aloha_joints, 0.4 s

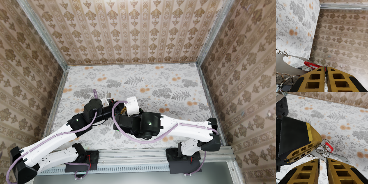R joints 80 84 90 -69 45 53, 163 -7 300, 75 21 -63, 29 -96 2, 12. L joints -53 55 45 -8 9 -91, 204 20 284, 48 -83 -30, 22 -22 95, 2. Camera -148 -39 973, 53 -1 -85, -3 -100 -1
[-0.926, 0.957, 0.791, -0.135, 0.160, -1.586, 0.03, 1.395, 1.460, 1.571, -1.199, 0.790, 0.922, 0.13]

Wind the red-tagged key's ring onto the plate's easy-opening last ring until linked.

[-0.926, 0.957, 0.791, -0.135, 0.160, -1.586, 0.00, 1.336, 1.368, 1.451, -1.036, 0.704, 0.806, 0.13]
